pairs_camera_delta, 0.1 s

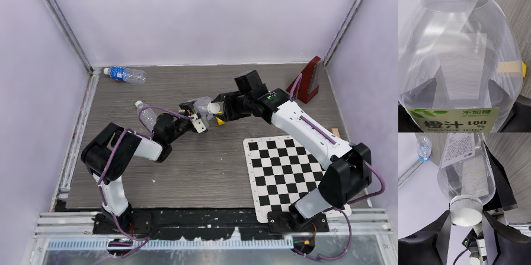R 60 -84 878, -41 -5 91, 16 98 13, 38. L 8 -90 989, 76 -57 32, 49 82 29, 68. Camera 949, -3 -50 -87

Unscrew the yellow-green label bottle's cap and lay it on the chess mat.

R: position x=+0 y=-2 z=-2 rotation rx=+7.7 ry=+1.0 rz=-17.1 grip=-38 | L: position x=+0 y=+1 z=+0 rotation rx=+0.1 ry=+0.0 rz=+0.2 grip=-40
